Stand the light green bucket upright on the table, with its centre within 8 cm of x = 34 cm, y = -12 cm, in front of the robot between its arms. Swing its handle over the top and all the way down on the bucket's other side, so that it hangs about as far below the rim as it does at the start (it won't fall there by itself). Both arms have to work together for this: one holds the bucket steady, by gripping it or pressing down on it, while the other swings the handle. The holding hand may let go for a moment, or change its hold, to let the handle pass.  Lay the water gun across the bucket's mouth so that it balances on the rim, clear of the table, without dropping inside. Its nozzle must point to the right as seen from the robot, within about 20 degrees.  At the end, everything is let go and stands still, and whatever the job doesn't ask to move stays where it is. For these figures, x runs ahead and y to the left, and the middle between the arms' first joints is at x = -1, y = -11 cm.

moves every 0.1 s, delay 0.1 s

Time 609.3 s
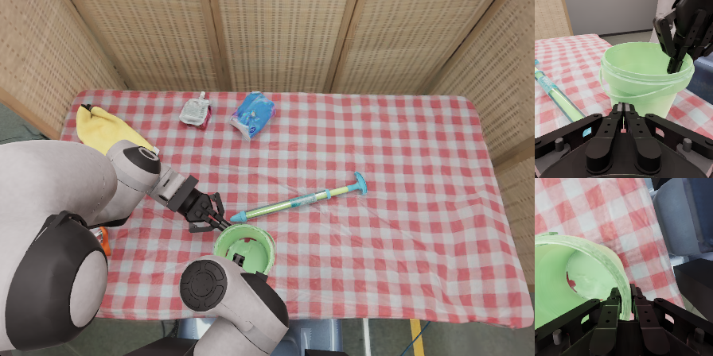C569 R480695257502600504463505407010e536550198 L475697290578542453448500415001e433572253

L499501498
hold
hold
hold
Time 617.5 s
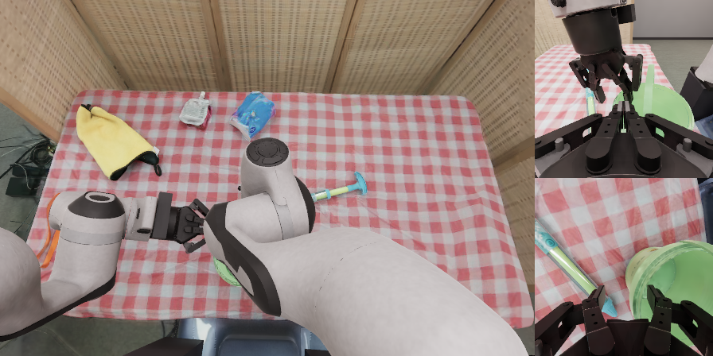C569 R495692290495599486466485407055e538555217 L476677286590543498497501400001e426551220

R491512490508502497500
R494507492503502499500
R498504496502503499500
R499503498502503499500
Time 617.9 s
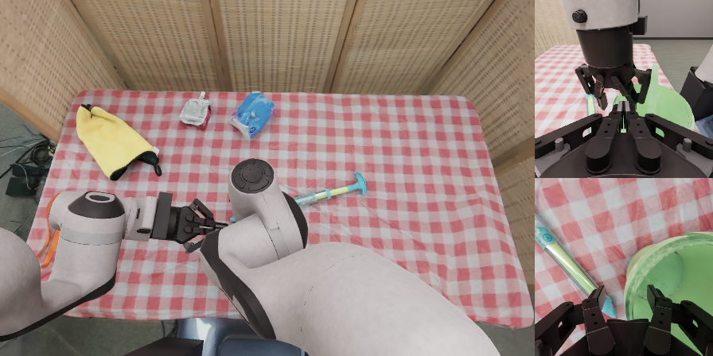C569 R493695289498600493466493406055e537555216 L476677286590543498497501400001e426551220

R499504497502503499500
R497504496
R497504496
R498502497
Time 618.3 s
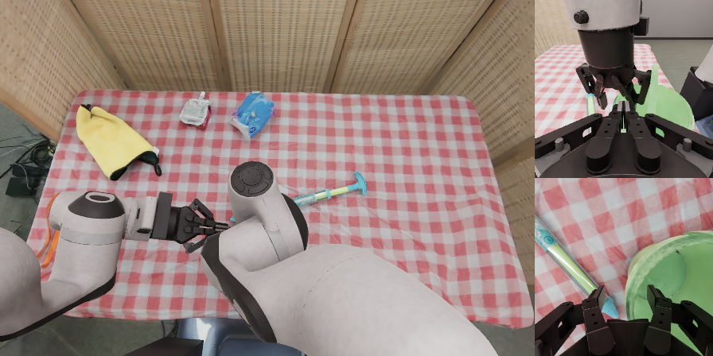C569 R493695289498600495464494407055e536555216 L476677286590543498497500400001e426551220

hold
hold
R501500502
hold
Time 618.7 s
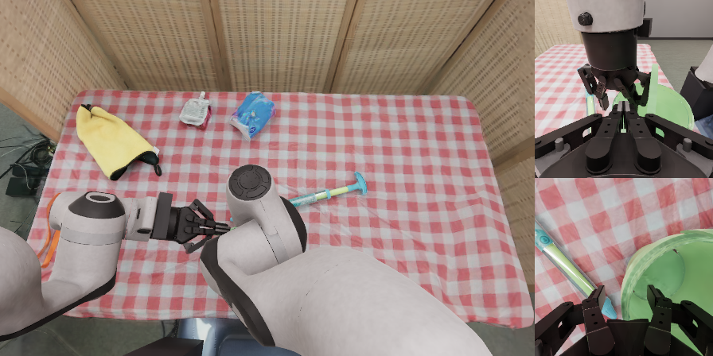C569 R492696288499600495463495407055e536555216 L476677286590543498497500400001e426551220

hold
hold
hold
R500500501500500500460
R500500501500500500460
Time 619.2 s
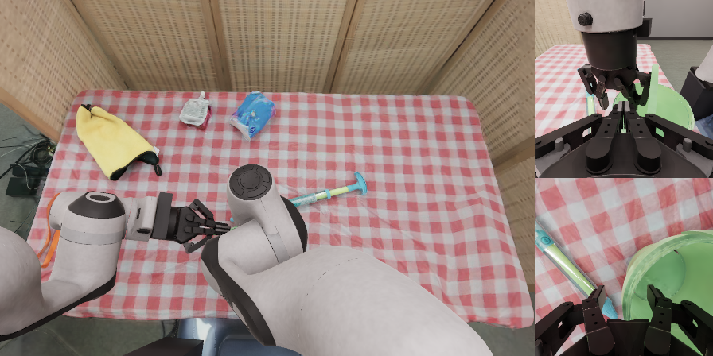C569 R492696288499600495463495407055e536555216 L476677286590543498497500400001e426551220

R500500501500500500460
R500500501499500500460
R500500501499500500475
R500500501499500500485
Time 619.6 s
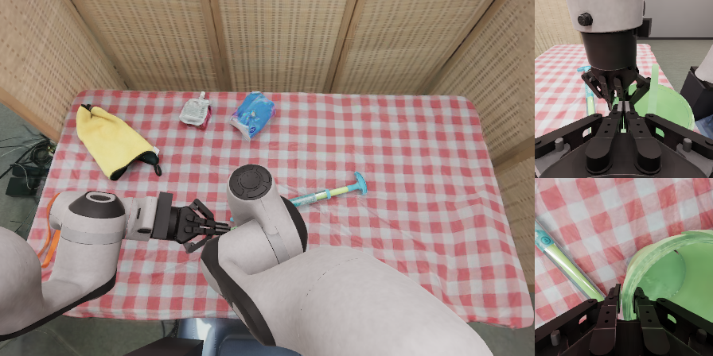C569 R492696288499600495463495407015e536555216 L476677286590543497497500400001e426551220

R500500500499500500490
R500501500499500500490
R500501500499500500490
hold
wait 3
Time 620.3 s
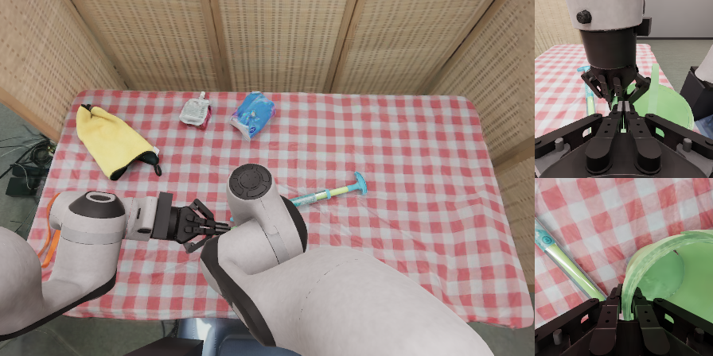C569 R492695288499600495463495407010e536554216 L476677286590543497497500400001e426551220

L498499491
L497499482
L495498473
L494497466
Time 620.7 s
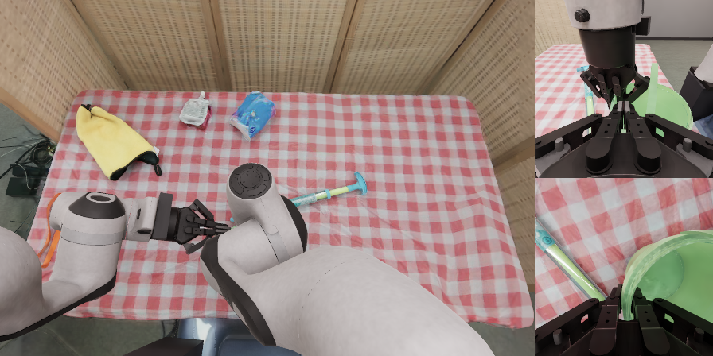C569 R492695288499600495463495407010e536554216 L476677286590543497497500400001e426551220

L491495461
R499502500 L488493459
R499502500 L485494458503500500499
R499502500 L483496459504499500499
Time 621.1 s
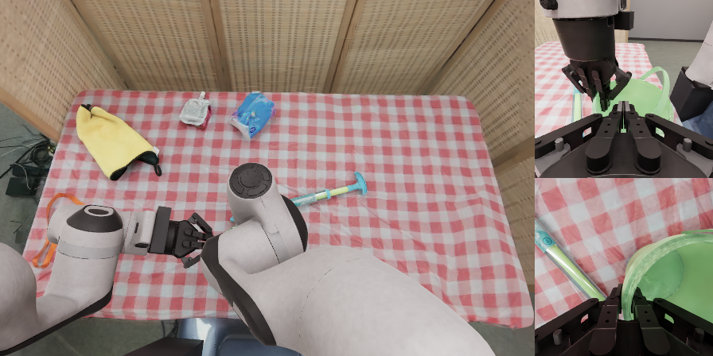C569 R493695288499600495463495407010e536554216 L475679277590542495496497400001e425551217

R499502500 L481500461504499500499
R499501500 L481504463504499500499
L482509469504499500499
L484513474504499500499
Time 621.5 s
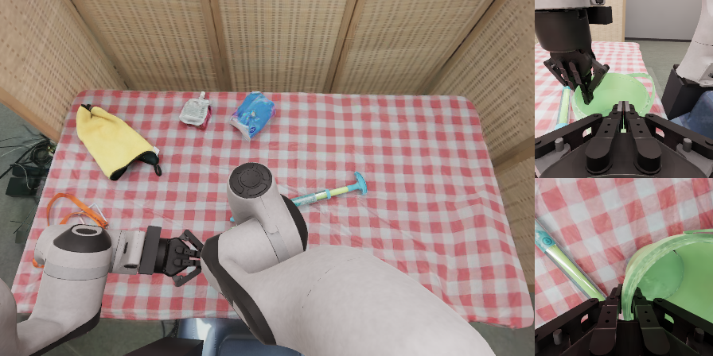C569 R493695288499600495463495407010e536554216 L470681267591542495496497400001e423549213

L487516481503500500499
L488522484
L491526488
L493529492
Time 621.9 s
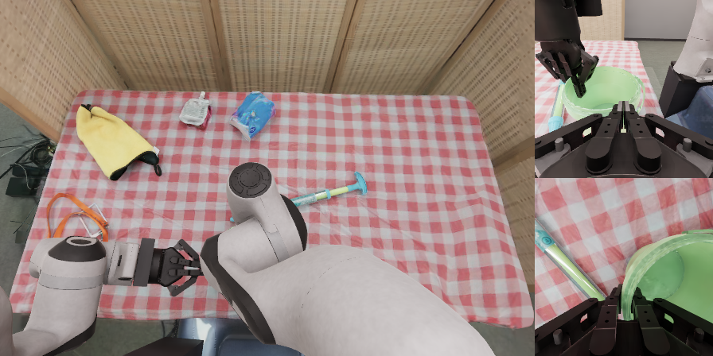C569 R492695288499600495463494407010e536555216 L468683264591541497497498400001e422550214

L495528496
L497525501
L498521504503498500499
L501517506503497500499
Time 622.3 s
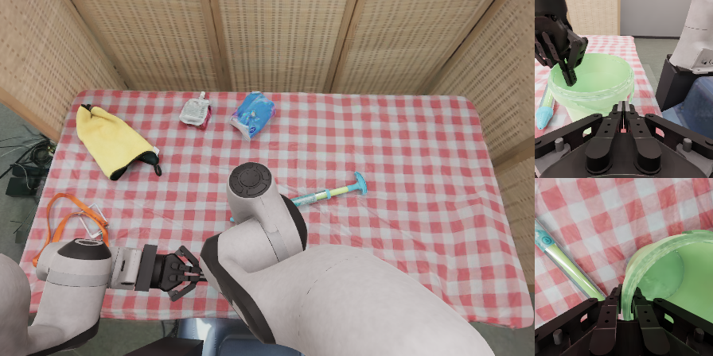C569 R492696288499600494463494407010e536555216 L466691261590542494495498400001e424552223

L504513507503498500499
L506511507503498500499
L506511506503498499499
L506512505503498499499
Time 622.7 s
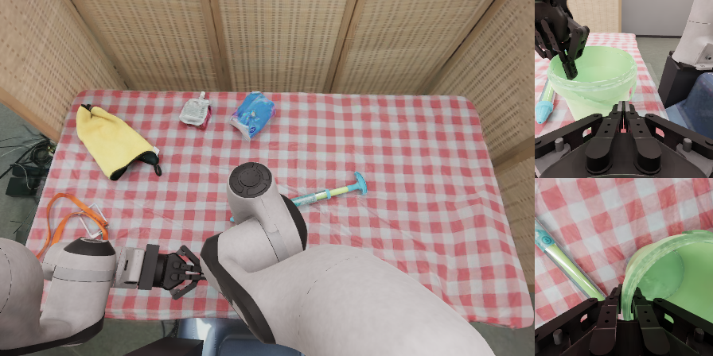C569 R492696288499600494463494407009e536555216 L466694262590543495495498400001e424554228

L505510504
L505507504
L504504504
L504502504
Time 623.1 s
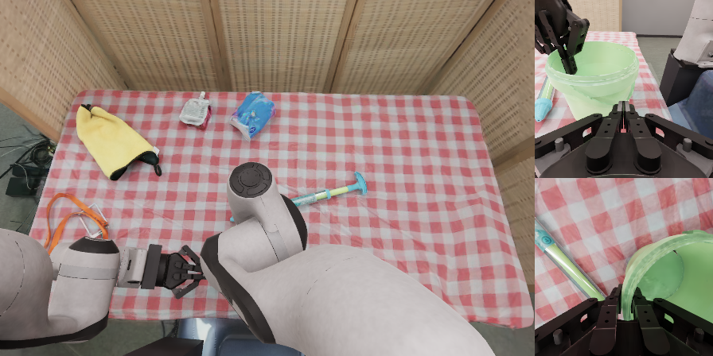C569 R492696288499600494463494407009e536555216 L467697262590543495495498400001e425556231

L504501503
L504501503
L504501501
L503501500
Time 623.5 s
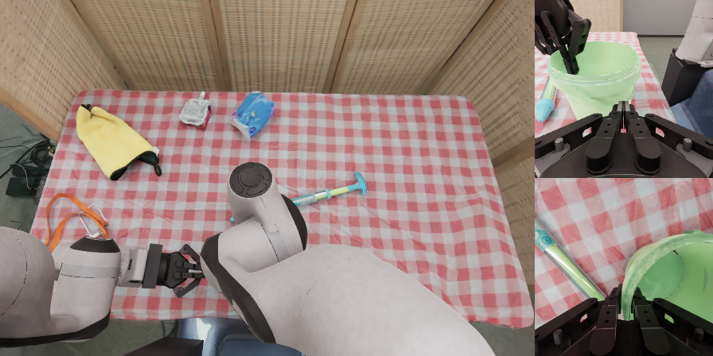C569 R492696288499600494463494407009e536555216 L467697263590542496496499400001e425556232

L502501500
R498500499
R498500499
R497500499
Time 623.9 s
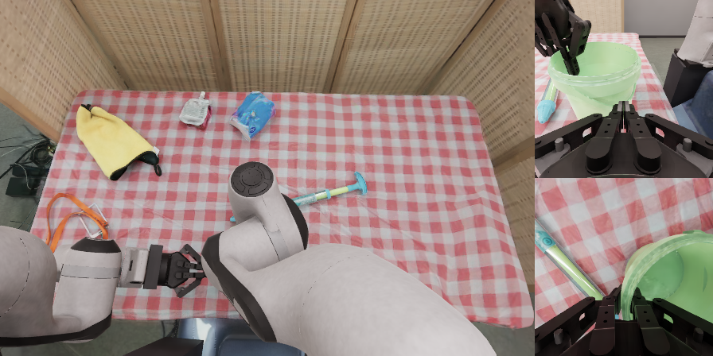C569 R493696288499600494463494407008e536555216 L468697263591542497497501400001e425556232

R497500499
R497500499
R497500499 L494499498
R497500499 L488499497
R497500498 L475491497
R498500499 L463484498
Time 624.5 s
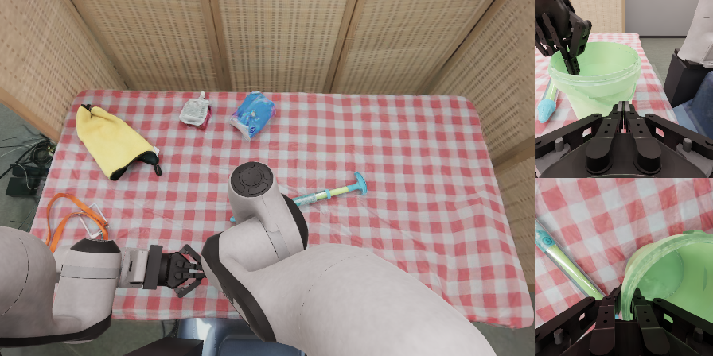C569 R493696288499600494463494407008e536555216 L467697263591542498498500400001e425556232

R499500499500500500532 L457471500
R502500500500501500532 L458457503
R504500502500501500532 L463448505
R504499502500501500522 L467443507499501505540
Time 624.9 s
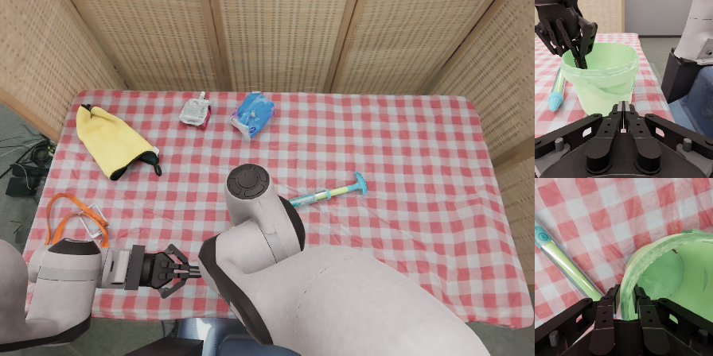C569 R491696287498600494464494407024e536555216 L458693263591542498497501400001e421555228

R504498502501501500510 L469442506499501509540
R504498503 L469442506499501513540
R504498502 L476456502500500511540
R504477501 L473460501500499516540
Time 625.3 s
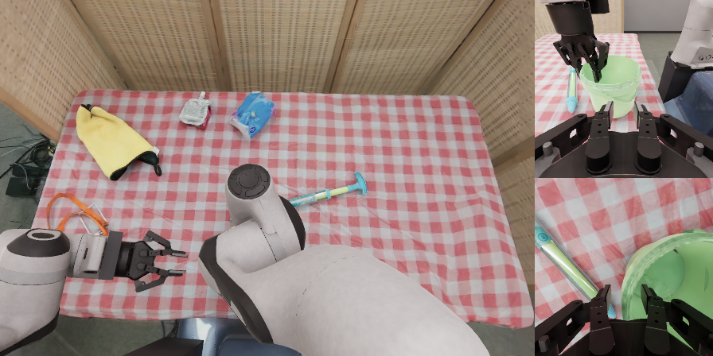C569 R491696288498600494464494407040e536555217 L451682267589546496496500400029e419550213

R503455500 L470463499500499522540
R503441500 L468467499500499525531
R504432499 L470466501501499525519
R505433498 L473468500501498523506
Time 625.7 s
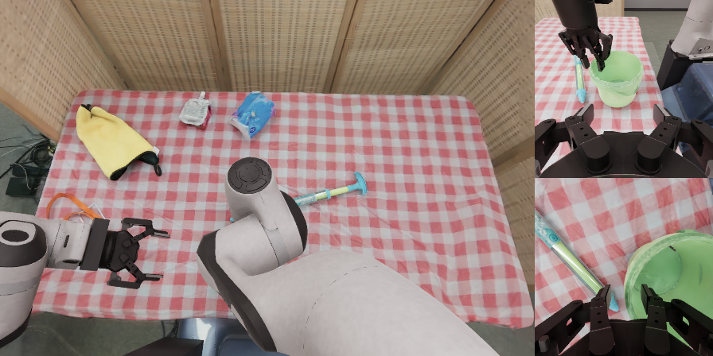C569 R492689289498600495463495407040e538553212 L443671271579562496495500400082e420548192

R517441506500491499525 L470469500501498525500
R529449515500485499525 L465468501501498528500
R539464523499479499525 L462467503501498530500
R544476528499478499513 L461465506502497530500
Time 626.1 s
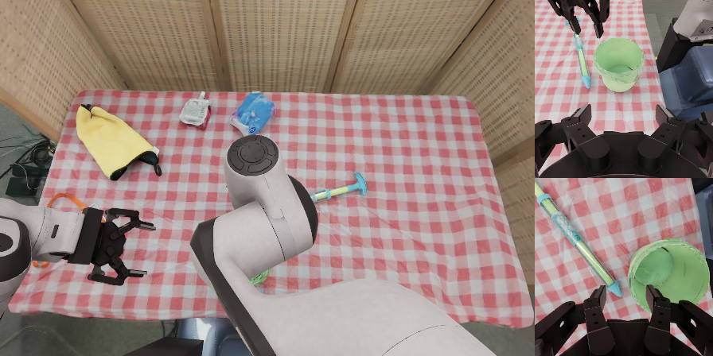C569 R495672292498600497469497405058e542550202 L437663272563577496494500400085e423549178

R537486523499481498500 L467470505502497525500
R535496522500480498500 L466471505502497525500
R534503523500478497500 L463471505501497526500
R528505520500480497500 L466475503501496522500
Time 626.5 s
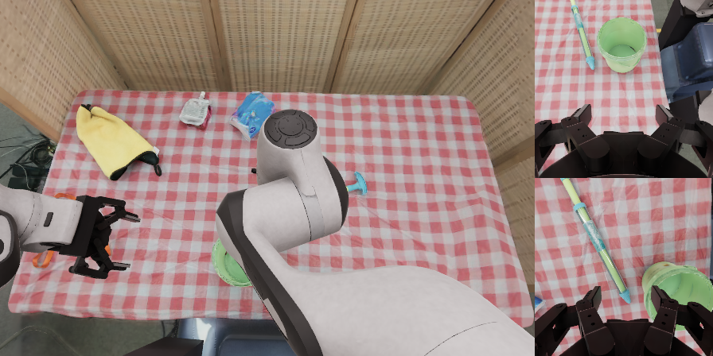C569 R506669299497600498487498401065e544549202 L431655275544590497493500400085e428552170

R529513524500480497500 L465471504501496523500
R528517526501480497500 L465471503501496523500
R528519527501481497500 L465471502501496523500
R521515522501485497500 L472476499501496517500
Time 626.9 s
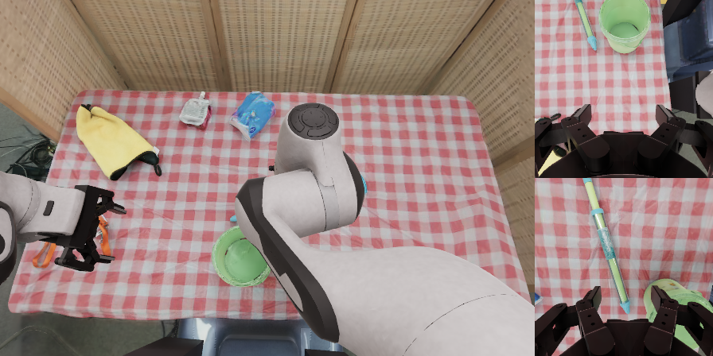C569 R514672304497600498503498400065e545550206 L425650278527596498493500400085e431552168

R519513520501487496500 L474478498501495515500
R516510518501488496500 L474480496501495514500
R515508516501488496500 L473480496501495514500
R515507515501489497500 L474480496501495514500
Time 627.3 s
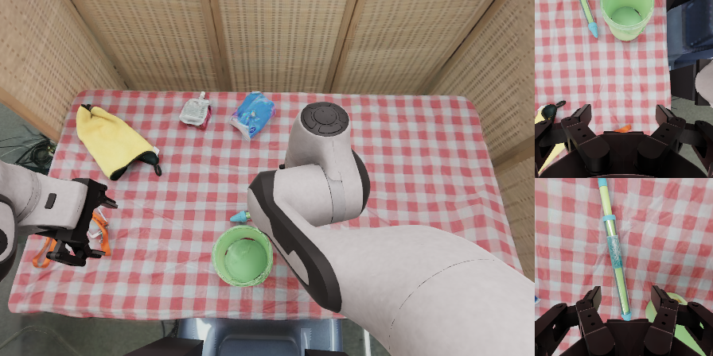C569 R519676308497600498513499401065e544551210 L422647280517599499493500400085e433553167

R514507515501490497500 L476480496501495513500
R513506514501491497500 L477481495501495512500
R512506513501491497500 L477482495501495511500
R512505513501491497500 L477482495501495511500
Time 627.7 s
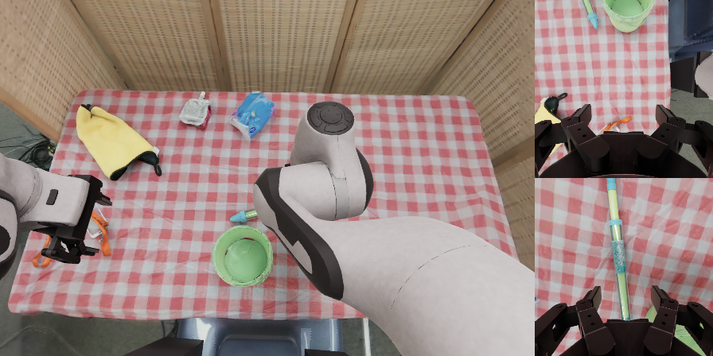C569 R521678310497600499519499402065e545552213 L420644281510599499492500400085e435553167

R512505512501491497500 L477482495501495511500
R510503511501493497500 L478483495501495510500
R508502509501494497500 L480485494501495509500
R506501508500495497500 L481486493501495508500
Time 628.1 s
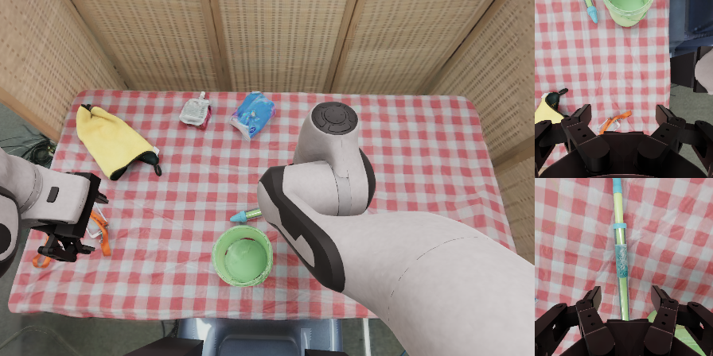C569 R523680311497600499523500403065e545553214 L419643281506600499492499400085e435553167

R505500507500495497500 L481487493501495507500
R505499507500495497500 L482487493502495507500
R505499507500495497500 L482487493502495507500
R505500506500496497500 L484488494502496506500
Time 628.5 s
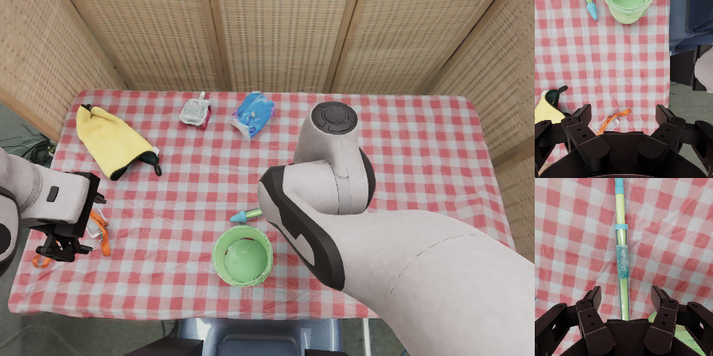C569 R523680312498600500524500403065e545553215 L418643281505600499493499400085e436553167

R504500504500498498500 L489491495501497504500
R502500501 L494495497
L498500498
R500499498 L499503500
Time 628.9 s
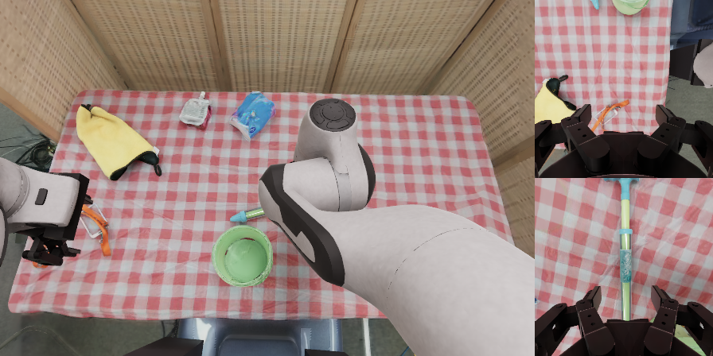C569 R524680314500600501527501404065e545553216 L414639279499600501497501400085e437555163

R500499497 L500504501
R500499498 L501505501
R500499498 L502504501
R500498498 L502504501
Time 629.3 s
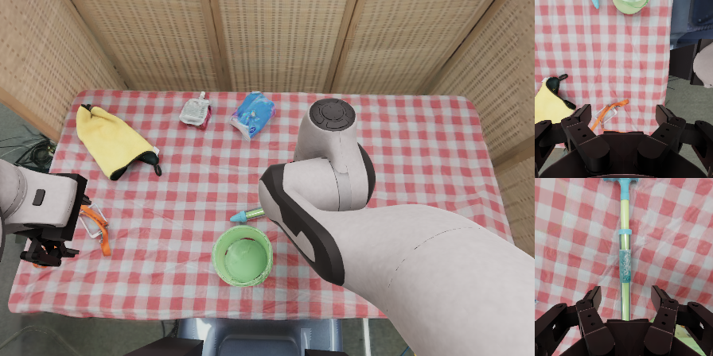C569 R525680314500600500527500404065e545553216 L413639279499600500497500400085e437555163

R499498499 L502503502
R499498499 L502502503
R499498499 L501502503
L501501503
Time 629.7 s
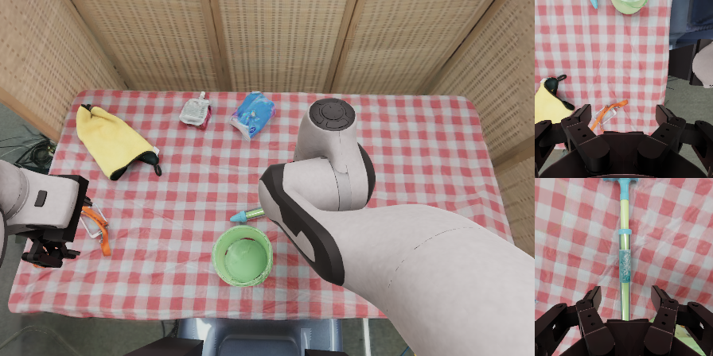C569 R524680314500600500527500404065e545553216 L414640279499600500497500400085e437555163

L500501503
L500500503
L499499503
L500499502
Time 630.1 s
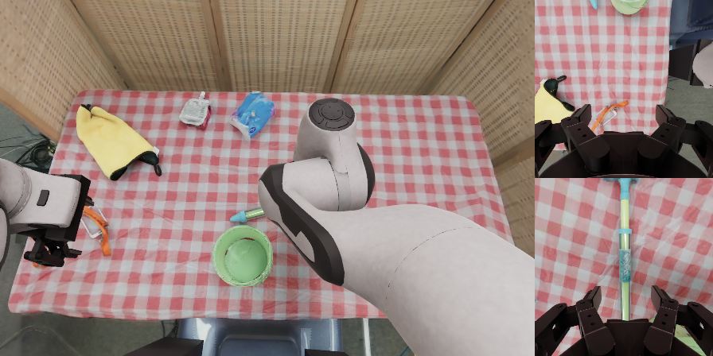C569 R524680314500600500527500404065e545553216 L414640279500600500497500400085e436555163

L500498501
hold
hold
hold
hold
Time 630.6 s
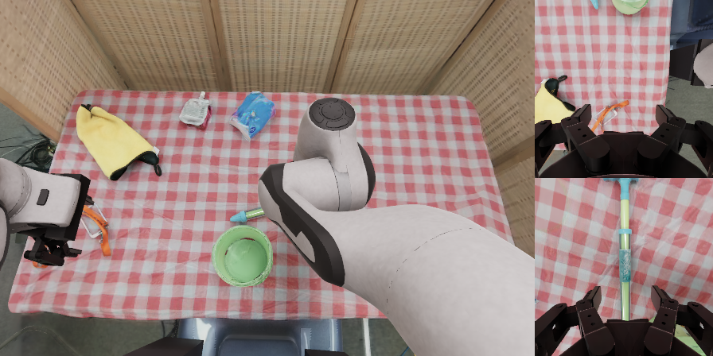C569 R524680314500600500527500404065e545553216 L414640280500600500497500400085e436555164

hold
hold
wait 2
R499516498500500500490
R498531497500499500490
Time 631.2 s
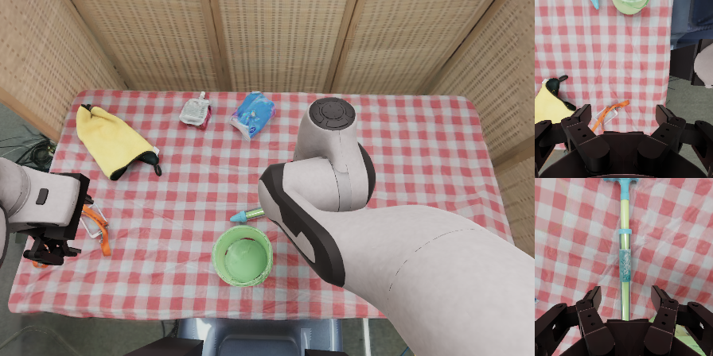C569 R524680313500600500527500404065e545553216 L414640280500600500497500400085e436555164

R497543498500499500490
R496554501
R496560504
R496558506
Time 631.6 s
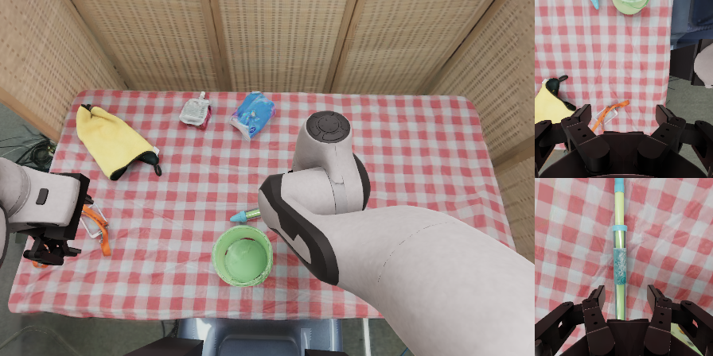C569 R524688311500600499528499404055e544555219 L414640280500600500497500400085e436555164

R497553507
R498544508
R498536509
R498529510
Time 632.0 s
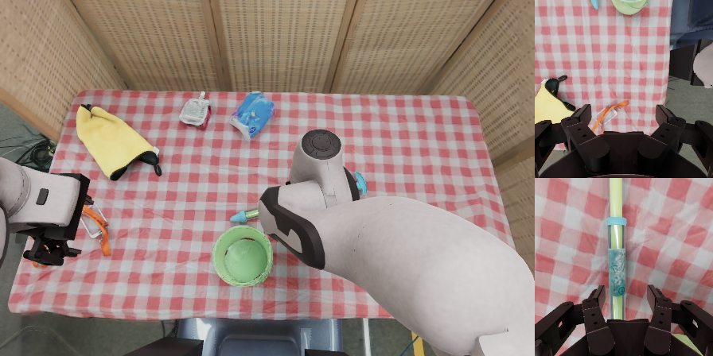C569 R524702310500600498528498404055e542559228 L414640280500600500497500400085e436555164

R498524511
R498521511
R498517511
R498516511
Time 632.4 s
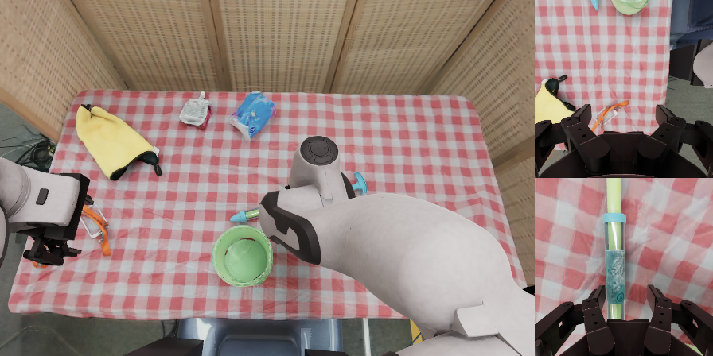C569 R524706309500600498528498404055e542561231 L414640280500600500497500400085e436555164

R498517512
R498518512
R498520512
R498518511
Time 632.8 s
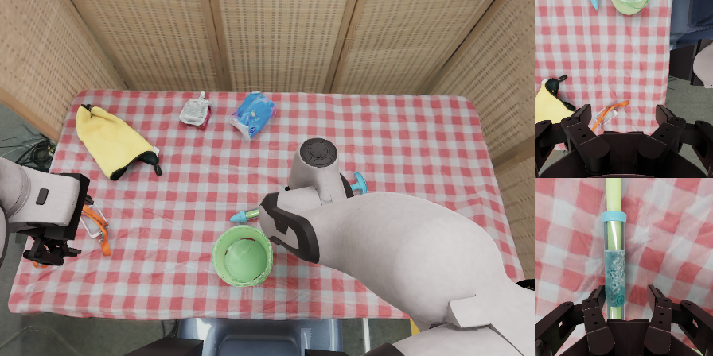C569 R523708310500600498528498404055e541562232 L414640280500600500497500400085e436555164

R499515511
R499512511
R499510511
R499510511
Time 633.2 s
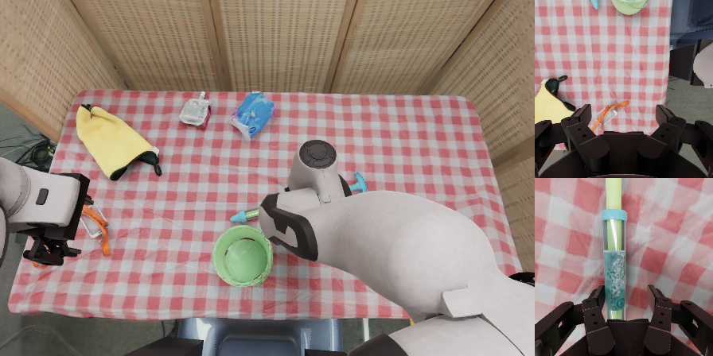C569 R523710310500600498528498404055e541563234 L414640280500600500497500400085e436555164

R499510511
R499510509
R500508507
R500505504
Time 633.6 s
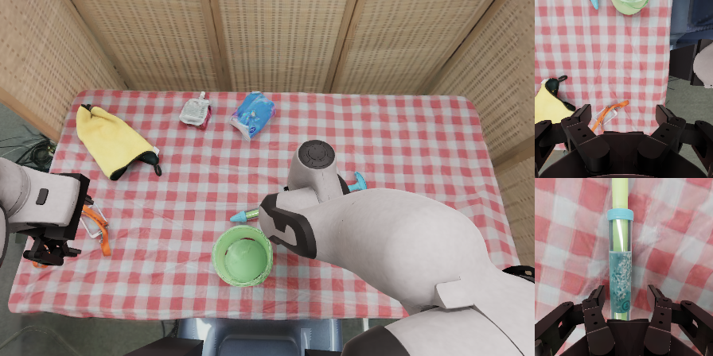C569 R523712312500600500528500404055e541565235 L414640280500600500497500400085e436555164

R501501502
R501498501
R501496499
R501496499
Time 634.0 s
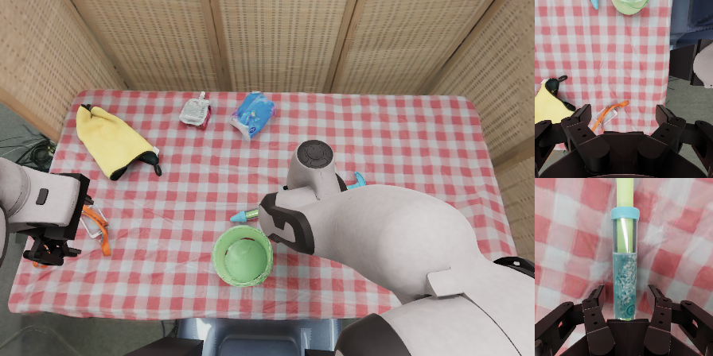C569 R523713313500600500528500404055e540566237 L414640280500600500497500400085e436555164

R501497498
R500497498
R500497497
R499497497
R499497497
R500497497
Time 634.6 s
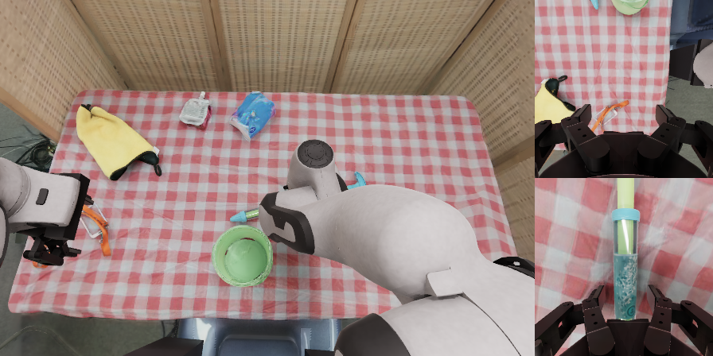C569 R523713313500600500528500404055e540566237 L414640280500600500497500400085e436555164

R501497497
R501498497
R501499497
R501499497
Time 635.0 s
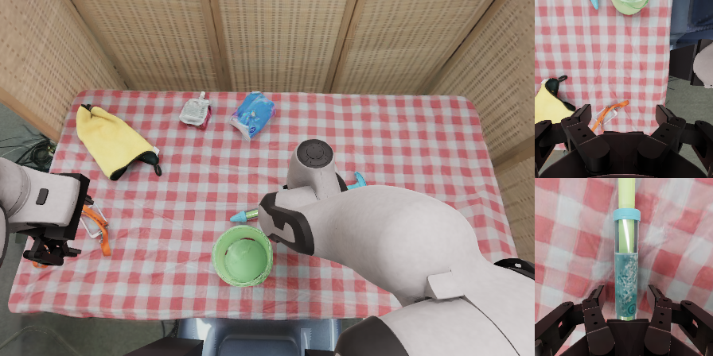C569 R523713313500600500528500404055e540566236 L414640280500600500497500400085e436555164

R501500497
hold
hold
hold
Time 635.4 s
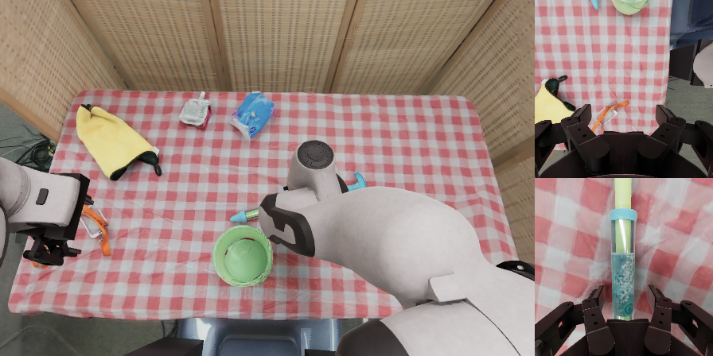C569 R523712312500600500528500404055e540565236 L414640280500600500497500400085e436555164

hold
hold
R500500501500499500460
R500500501500499500460
R500500501500499500460
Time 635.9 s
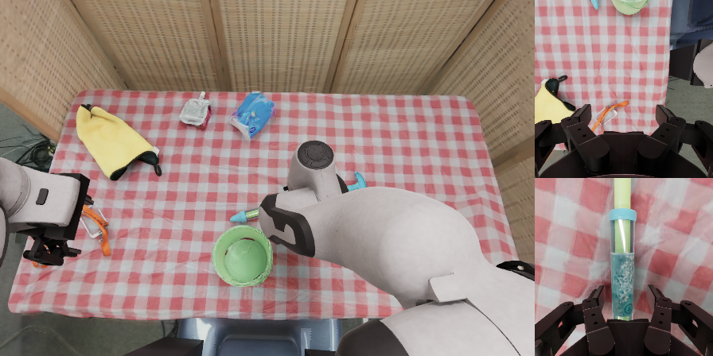C569 R523712312500600500528500404055e540565236 L414640280500600500497500400085e436555164

R500500501500499500460
R500500501500499500474
R500500501500499500474
R500500501500499500474
